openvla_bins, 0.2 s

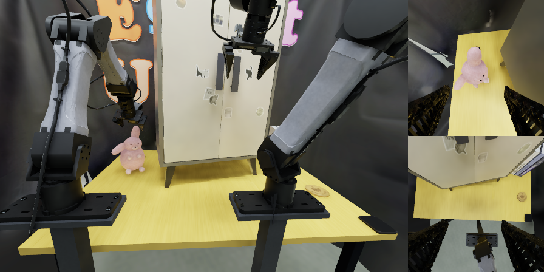R 118 -184 478, -9 73 68, 99 2 11, 94. L -359 -48 804, -19 59 78, 98 16 12, 94. Camera 447, 5 -96 -26

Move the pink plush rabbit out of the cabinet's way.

128 128 128 128 128 128 255 128 131 132 127 127 127 255
